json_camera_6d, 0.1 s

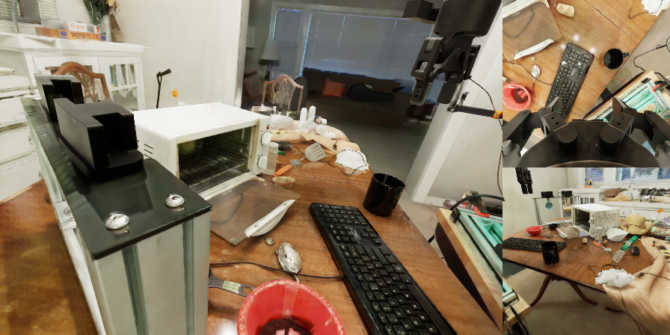R 336 -125 453, -8 90 44, 88 -14 46, 85. Camera 378, 11 -89 -44
{"arm": {"position": [0.336, -0.125, 0.453], "rotation": [-0.472, -0.420, 0.775, 0.878, -0.144, 0.457], "gripper": 0.085}}

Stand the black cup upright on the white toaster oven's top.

{"arm": {"position": [0.335, -0.119, 0.466], "rotation": [-0.441, -0.434, 0.785, 0.893, -0.130, 0.430], "gripper": 0.085}}
